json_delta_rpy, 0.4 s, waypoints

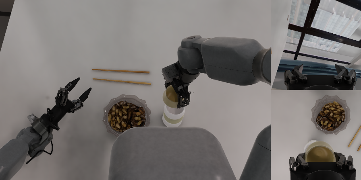R 462 -127 196, -2 10 -99, 89 46 3, 76. L 525 185 184, 69 -68 25, 1 36 93, 89. Camera -45 6 1373, 42 0 -91, -1 -100 0

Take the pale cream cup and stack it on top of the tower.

{"right": {"position": {"x": -12.2, "y": -12.9, "z": -18.3}, "rotation": {"roll": -6.3, "pitch": -1.5, "yaw": 2.5}, "grip": 0.40}, "left": {"position": {"x": -0.3, "y": 0.6, "z": -0.5}, "rotation": {"roll": 0.1, "pitch": 0.0, "yaw": 0.0}, "grip": 1.00}}
